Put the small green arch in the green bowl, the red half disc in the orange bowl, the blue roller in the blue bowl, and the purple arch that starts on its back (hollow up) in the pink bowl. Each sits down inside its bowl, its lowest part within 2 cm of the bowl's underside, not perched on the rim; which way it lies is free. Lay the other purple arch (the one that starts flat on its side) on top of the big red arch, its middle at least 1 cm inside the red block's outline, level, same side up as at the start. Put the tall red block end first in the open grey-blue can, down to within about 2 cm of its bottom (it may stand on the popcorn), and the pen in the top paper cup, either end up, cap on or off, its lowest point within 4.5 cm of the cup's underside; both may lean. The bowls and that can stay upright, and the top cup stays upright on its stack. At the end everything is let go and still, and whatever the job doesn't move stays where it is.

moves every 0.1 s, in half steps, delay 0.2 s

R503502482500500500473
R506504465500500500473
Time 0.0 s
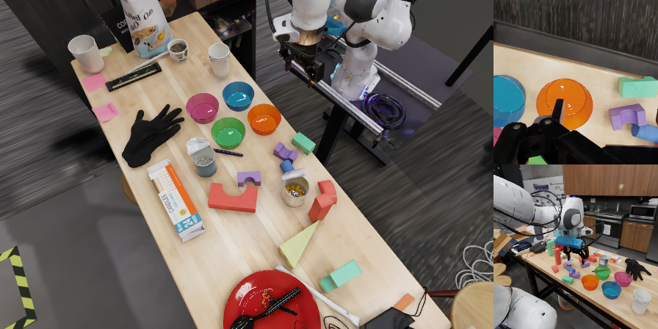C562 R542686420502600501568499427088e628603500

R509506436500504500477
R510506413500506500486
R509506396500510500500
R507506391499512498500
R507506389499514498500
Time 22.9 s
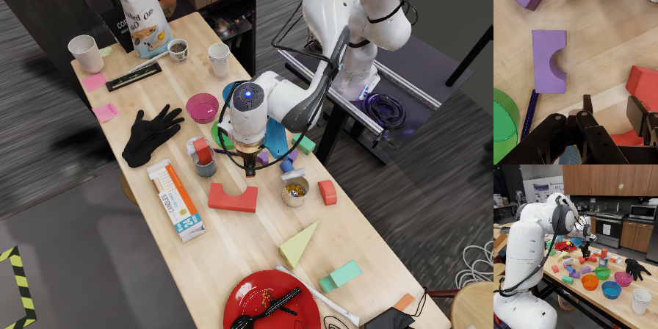C562 R504720361500600500507500400039e576612447

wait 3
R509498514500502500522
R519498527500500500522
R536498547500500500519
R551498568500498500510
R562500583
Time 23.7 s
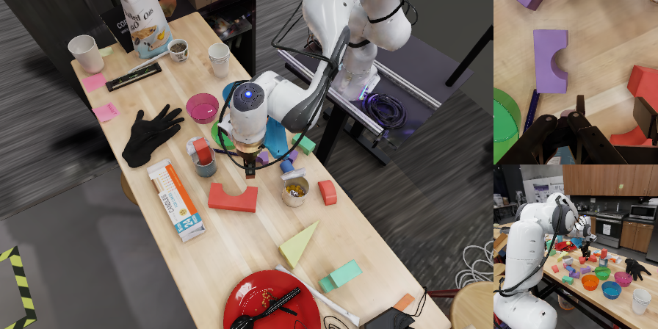C562 R504720362500600500507500400056e577611448

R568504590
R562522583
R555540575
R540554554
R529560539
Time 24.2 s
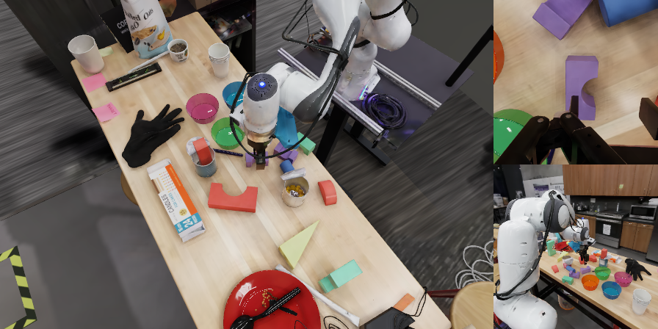C562 R512723372500600501507501400062e582607453

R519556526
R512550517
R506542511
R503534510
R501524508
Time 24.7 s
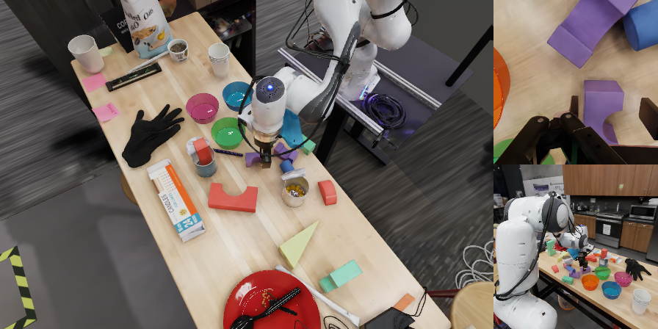C562 R516733377499600501507501400062e583606454

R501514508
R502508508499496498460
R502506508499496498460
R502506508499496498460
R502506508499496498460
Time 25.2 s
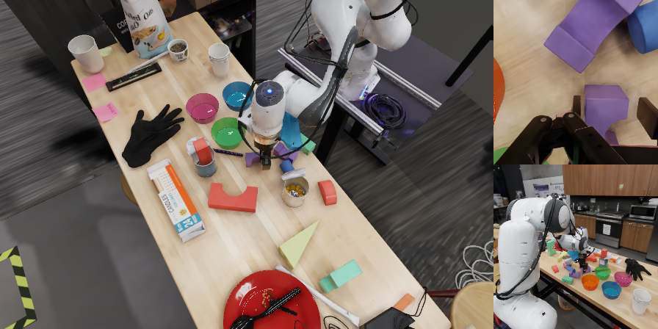C562 R516736377500600501507501400053e582607453

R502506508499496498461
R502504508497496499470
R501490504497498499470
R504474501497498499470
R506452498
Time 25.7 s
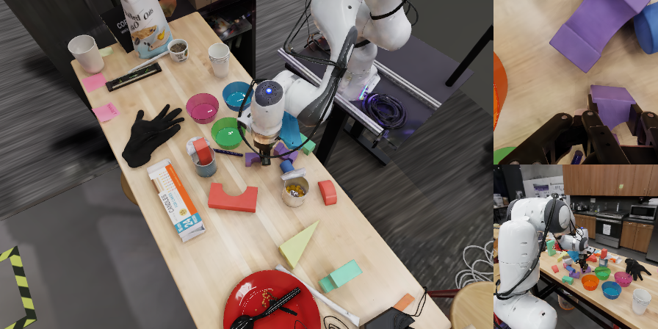C562 R516736378500600501508501400031e582607453

R508430498
R510422499
R511420501
R511438501
R511458501
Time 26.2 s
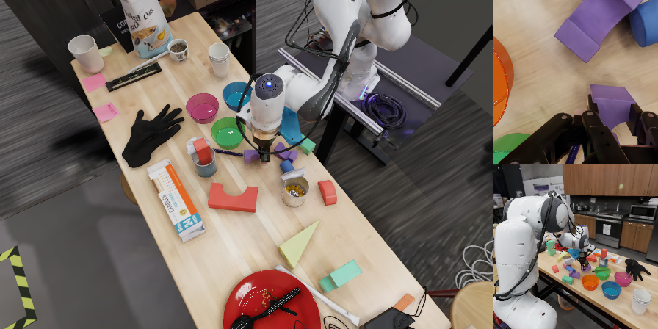C562 R515729378498600499509500400031e584605455

R511476501
R511484501
R510486499
R508486498
R506486498
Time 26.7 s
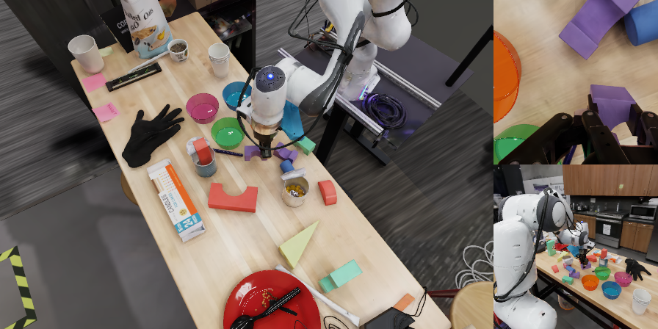C562 R516725379499600500509500400031e586604457

R502492499
hold
hold
hold
hold
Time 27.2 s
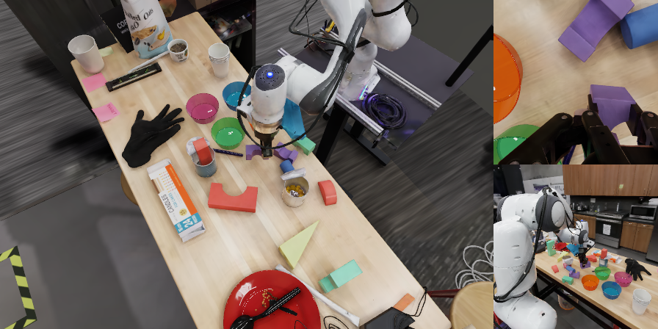C562 R516723378500600500509500400031e586604458

hold
R496490487500496500490
R492478473500490500490
R485474454501474502490
R480474437501460502490
R475484426501452502490
R471496421503446501490
